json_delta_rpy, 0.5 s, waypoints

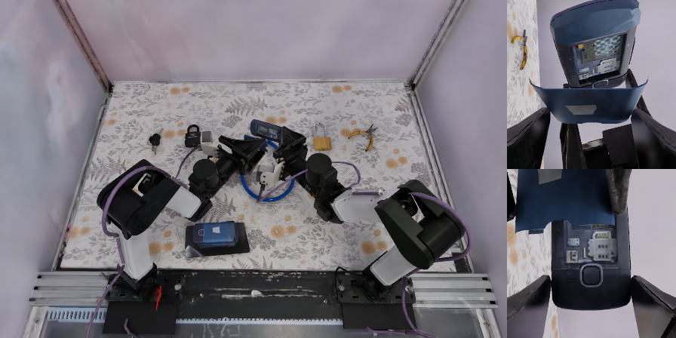R 368 -64 180, 77 63 -10, 17 -6 98, 57. L 351 0 169, 80 -59 5, -6 0 100, 58. Camera -176 -5 950, 50 2 -86, 1 -100 -2

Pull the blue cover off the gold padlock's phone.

{"right": {"position": {"x": -13.5, "y": -88.1, "z": -55.5}, "rotation": {"roll": 21.0, "pitch": 30.5, "yaw": -1.2}, "grip": 0.19}, "left": {"position": {"x": -47.4, "y": 4.7, "z": 4.9}, "rotation": {"roll": 28.4, "pitch": -19.3, "yaw": -23.6}, "grip": 0.20}}
